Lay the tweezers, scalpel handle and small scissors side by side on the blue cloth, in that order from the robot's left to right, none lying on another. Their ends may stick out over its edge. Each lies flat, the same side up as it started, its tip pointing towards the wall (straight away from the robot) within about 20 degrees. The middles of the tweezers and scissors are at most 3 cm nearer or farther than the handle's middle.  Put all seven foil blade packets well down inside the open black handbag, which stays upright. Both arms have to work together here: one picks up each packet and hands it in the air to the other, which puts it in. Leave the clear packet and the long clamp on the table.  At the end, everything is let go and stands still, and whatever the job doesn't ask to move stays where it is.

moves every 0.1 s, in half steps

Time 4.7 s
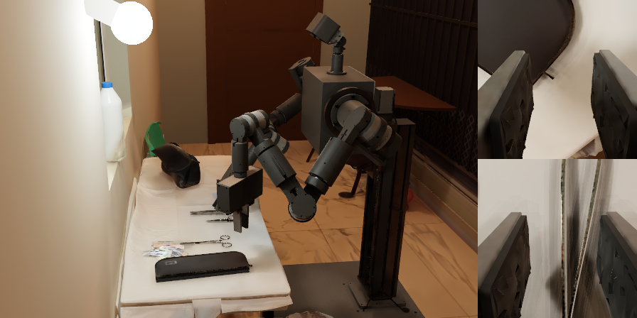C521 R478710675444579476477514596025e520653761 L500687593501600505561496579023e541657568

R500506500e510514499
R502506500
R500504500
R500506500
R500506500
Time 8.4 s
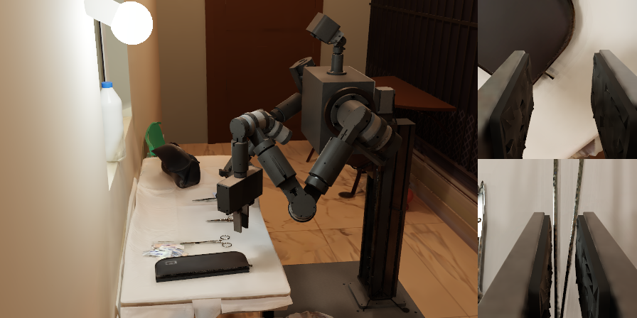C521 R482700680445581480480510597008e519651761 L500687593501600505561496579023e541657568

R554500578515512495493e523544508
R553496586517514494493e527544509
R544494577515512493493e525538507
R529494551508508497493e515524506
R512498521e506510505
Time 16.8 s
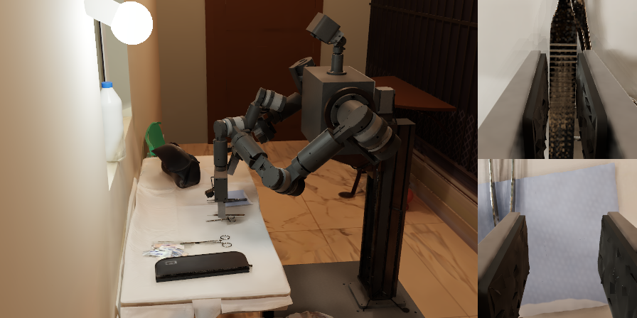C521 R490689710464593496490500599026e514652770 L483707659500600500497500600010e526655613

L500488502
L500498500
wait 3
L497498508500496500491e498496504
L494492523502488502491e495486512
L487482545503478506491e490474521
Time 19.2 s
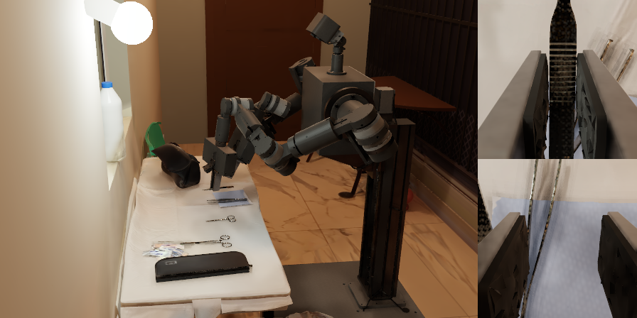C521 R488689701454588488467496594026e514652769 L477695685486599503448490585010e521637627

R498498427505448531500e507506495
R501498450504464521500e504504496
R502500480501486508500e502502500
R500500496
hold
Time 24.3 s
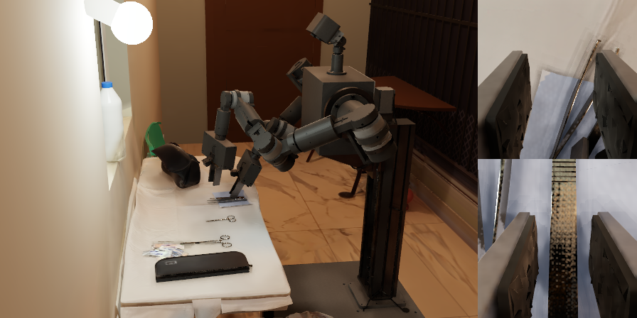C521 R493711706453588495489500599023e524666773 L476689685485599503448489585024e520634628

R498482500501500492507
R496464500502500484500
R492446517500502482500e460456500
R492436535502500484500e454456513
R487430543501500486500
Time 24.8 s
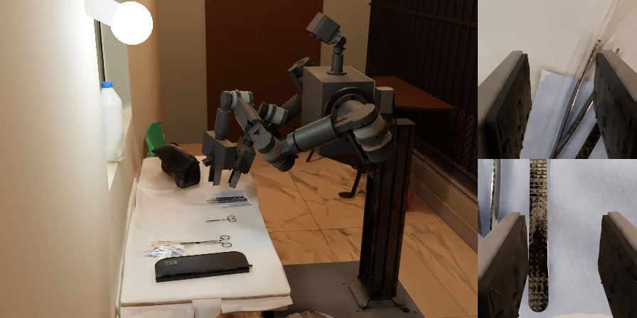C521 R492700711466594496490500599026e518660773 L476689685485599503448489585024e520634628

R490430541502500484500
R494460523501500490500
R497488506
hold
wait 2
L499502490498504500500e499500494
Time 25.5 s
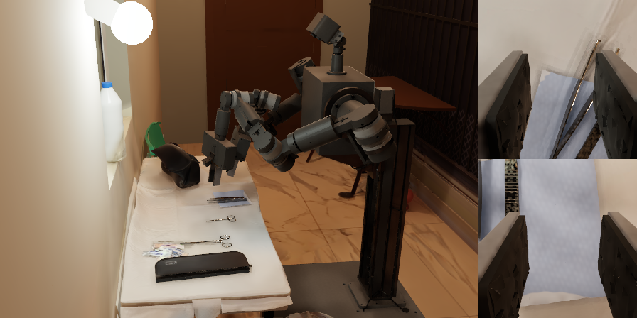C521 R490692716471596497490500600026e515656774 L476689685485599503449489585024e520635626

L500506464494514503500e497516474
L503510434487526509500e499538454
L507514412483532510500e502550440
L510514408483532508500e507550436
L510512421485526507500e510542445
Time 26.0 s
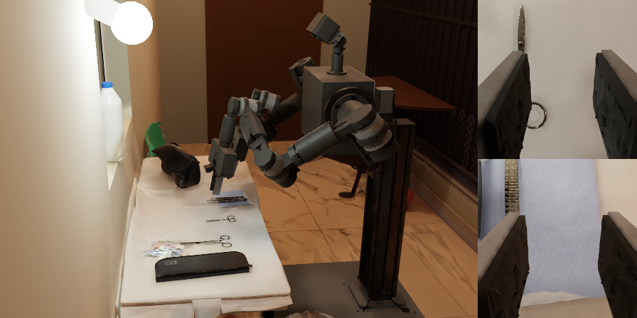C521 R490692716471596497490500600026e515656774 L478691667478597496472498596024e520643615

L509508449491516505500e508528463
L504502478498506502500e504512484
L500500496
hold
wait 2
L498510500500500498500e500502502
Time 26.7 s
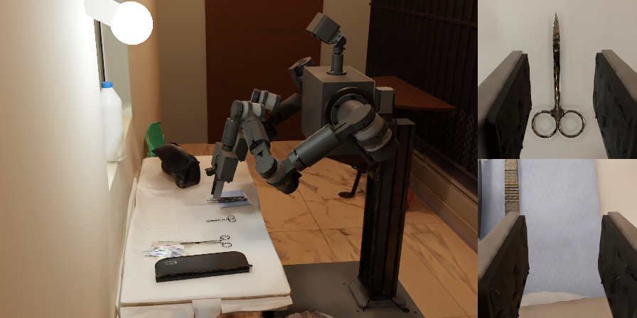C521 R490692716471596497490500600026e515656774 L478692662477597495477500597024e521646611

L494534499501500490500e502504504
L488560499502500480500e503504508
L488576497505498474500e503504510
L492578497507496475500e503504510
L498568496506496479500e503504508
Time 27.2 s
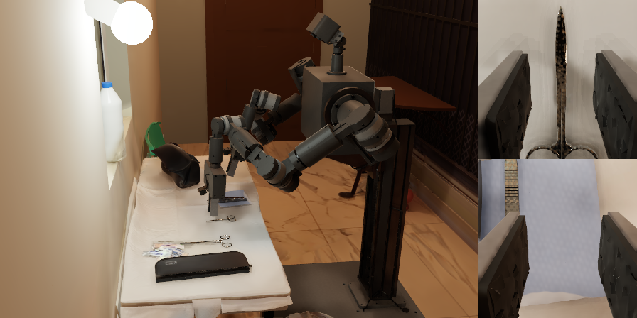C521 R490692716471596497490500600026e515656774 L476709661495600497476501597024e522647613

L500544498505498486500e501504506
L500518500503498494500e502502502
hold
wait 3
L500502500
L500504502
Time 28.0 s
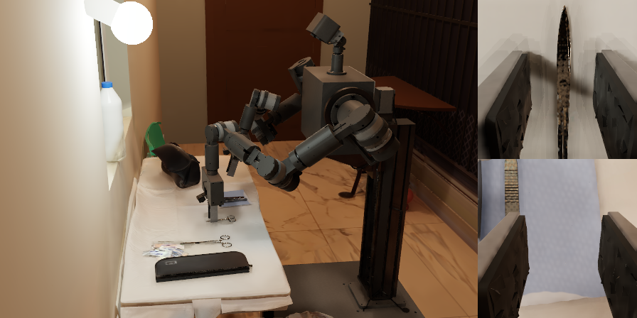C521 R490692716471596497490500600026e515656774 L476713661500600499475501597024e522648614

hold
L500502500
L500504500
L500506500e507512507
L500506500e507514507
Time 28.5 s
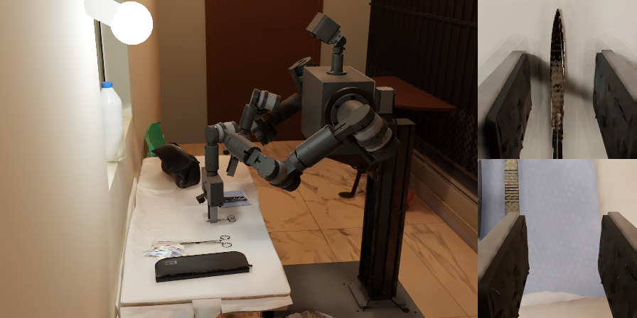C521 R490692716471596497490500600026e515656774 L476714661500600500475500597024e523649614

L502506500
L500504500
L500504500
L500500500
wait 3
L500500500500500500476
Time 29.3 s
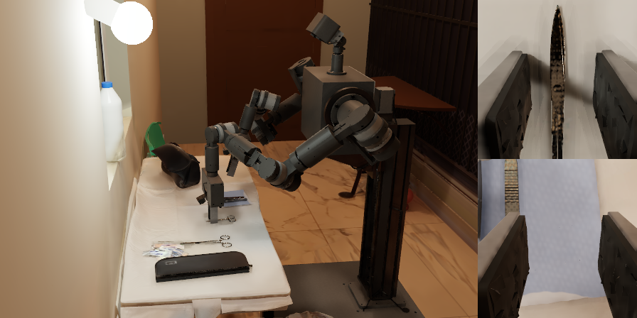C521 R490692716471596497490500600026e515656774 L476714661500600500475500597015e523649615

L500500500500500500476
hold
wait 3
L500468500
L500436500
L500456502
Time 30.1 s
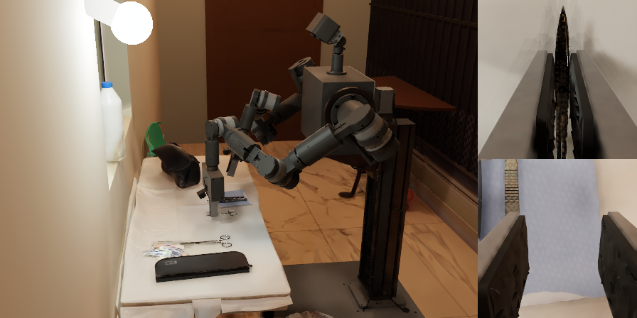C521 R490692716471596497490500600026e515656774 L476708661500600499475501597005e522647615

L498488502
hold
hold
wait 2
L499496506500498502496e500498502
L500488524502492504496e497492512
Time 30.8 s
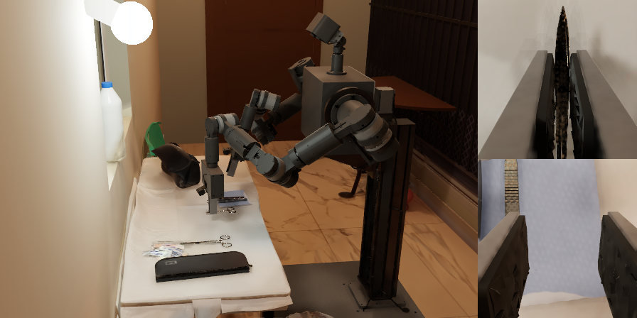C521 R490692716471596497490500600026e515656774 L476706662499600499473501596005e521646616

L497476546503484506496e496482524
L497468564503478510496e494474534
L498462574505476513496e496470538
L500460574505476513496e496468538
L501464564505478511496e498470536
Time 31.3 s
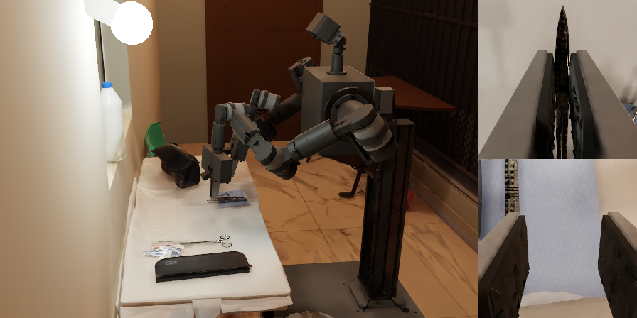C521 R490692716471596497490500600026e515656774 L476698679490599502453494588005e521640624

L503470553505484509496e499476528
L503482532503490506496e500486516
L501492512e499494506
hold
hold
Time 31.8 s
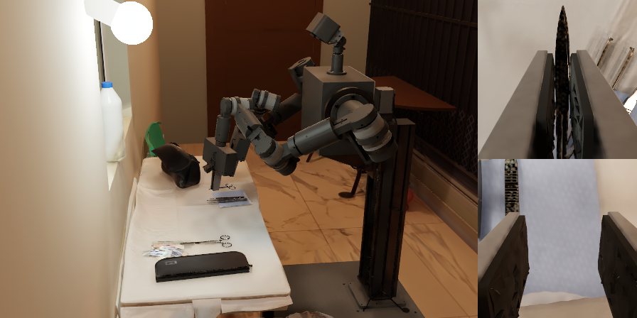C521 R490692716471596497490500600026e514655774 L477695685486599503448490585005e521637627

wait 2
R495494489499496508500e496494500
R484480460496482524500e488478499
R479466429494466540500e480462498
R487464412495454548500e474450495
R503474416499450544500e476448496
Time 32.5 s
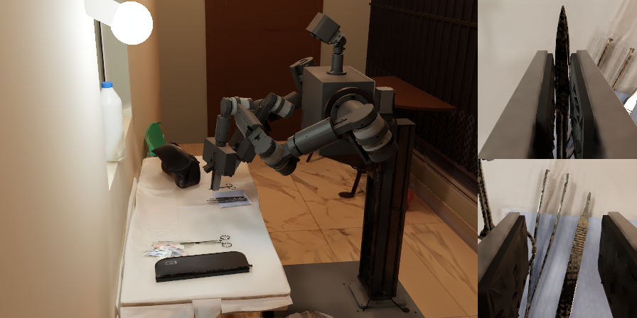C521 R488686700448583482464497593026e511648773 L477695685486599503448490585005e521637627

R513488433502456534500e482454496
R512498459504470523500e488470499
R505500486501488508500e496488500
hold
hold
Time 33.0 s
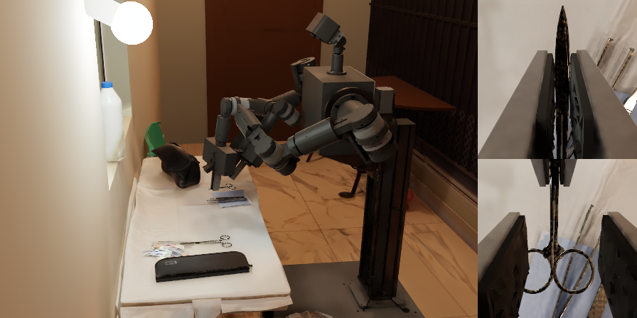C521 R490686693441576474449489585026e509643773 L477695685486599503448490585005e521637627

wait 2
R487518491e506516501
R460550480e520546504
R456560481e521552506
R479534494e512528503
R496508498
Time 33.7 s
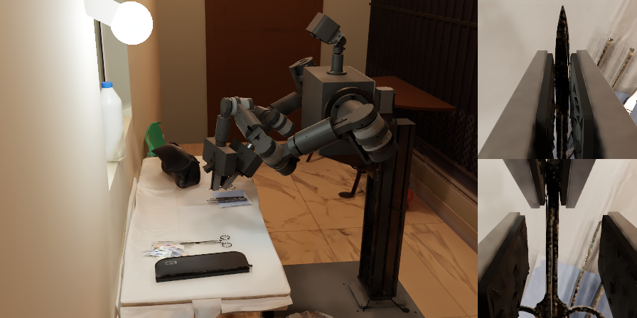C521 R483694690441576474449490585026e511650774 L477695685486599503448490585005e521637627

hold
hold
hold
R502500500500500500474
R502500500500500500474
R500500498500500500495e510518497
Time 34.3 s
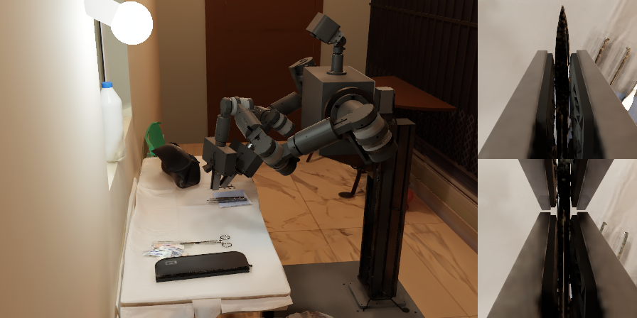C521 R483694689441576473448490585004e512650774 L477695686486599504448489585005e521637627

Re510518497
hold
hold
hold
L500500500500500500529
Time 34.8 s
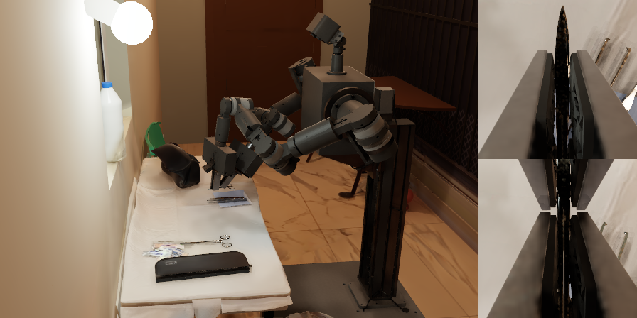C521 R483694689441576473448490585004e513652773 L477695686486599504448489585012e521637627

L500500500500500500529
L500478500500500500513
L500456500
L498470500
L500492500
